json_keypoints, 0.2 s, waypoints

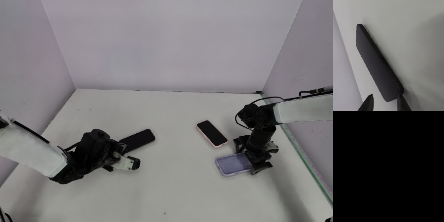R 291 -304 15, -3 2 -100, 96 27 -2, 93. L 320 176 36, 72 -35 -60, -53 28 -80, 30. Camera -91 4 594, 76 0 -66, 2 -100 1
{"right": {"points": [294.6, -306.2, 134.5, 236.2, -318.8, 16.0, 345.6, -288.6, 13.2]}, "left": {"points": [232.8, 217.2, 107.3, 306.6, 182.6, 15.8, 332.8, 168.8, 55.5]}}

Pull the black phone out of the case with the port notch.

{"right": {"points": [291.0, -309.0, 156.9, 233.7, -324.8, 38.0, 344.0, -294.5, 35.8]}, "left": {"points": [211.7, 226.4, 109.2, 281.7, 193.4, 14.2, 309.9, 179.4, 53.0]}}
